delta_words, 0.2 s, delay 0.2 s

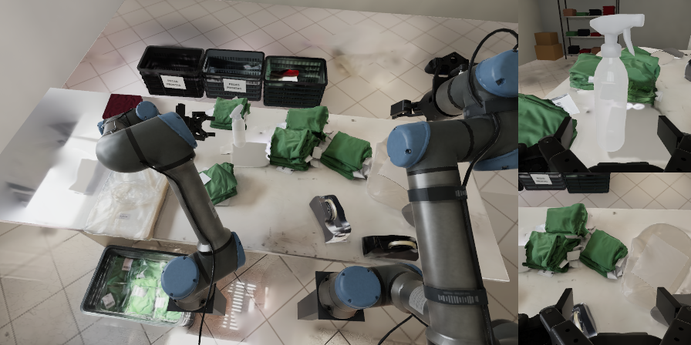R 422 551 515, 4 86 50, 100 0 -8, 87. L -184 936 805, 97 21 10, 10 0 -99, 88. Camera 1865, 1 86 52, 100 -1 0

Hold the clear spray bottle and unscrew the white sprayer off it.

R open 1 L right 40 down 15 away 3 tipaway 0
